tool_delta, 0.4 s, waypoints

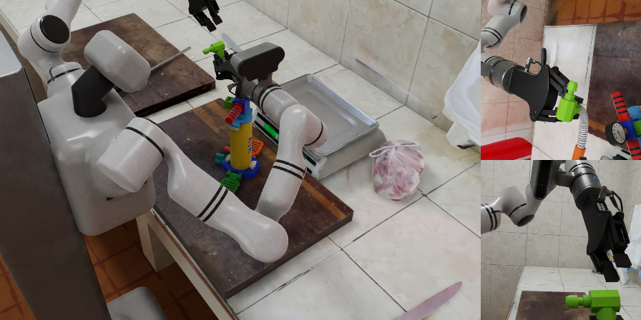R -41 594 973, -49 9 87, 86 -10 50, 17. L -61 557 1064, 53 64 -56, -46 77 44, 29. Camera 1010, 0 68 73, 100 0 0

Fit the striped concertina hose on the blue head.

R446505486500497496487 L507473526479497511501
